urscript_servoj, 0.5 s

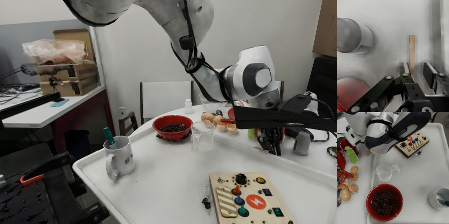R joints -1 78 -15 -61 -5 143 -90, 740 -188 15, 6 -30 -95, -100 -2 -6, 23. Camera 161 -367 399, 58 71 -38, 75 -65 -7
servoj([-0.0242, 1.3620, -0.2650, -1.0578, -0.0837, 2.4945, -1.5772])
rq_move(184)

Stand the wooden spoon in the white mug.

servoj([-0.0364, 1.3713, -0.2527, -1.0457, -0.0839, 2.5059, -1.5905])
rq_move(254)
